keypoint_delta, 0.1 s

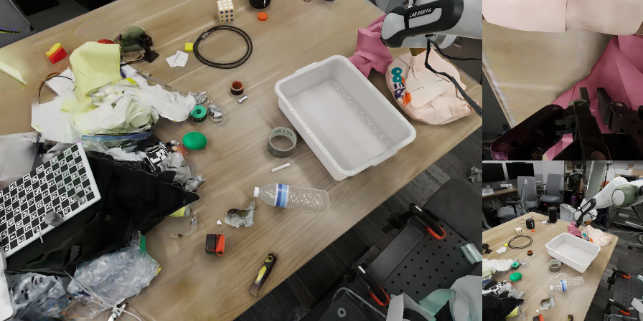R 501 758 832, 1 92 40, -87 20 -46, 11. Camera 826, 0 89 45, 100 0 0

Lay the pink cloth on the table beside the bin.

R499508506488500501506496510
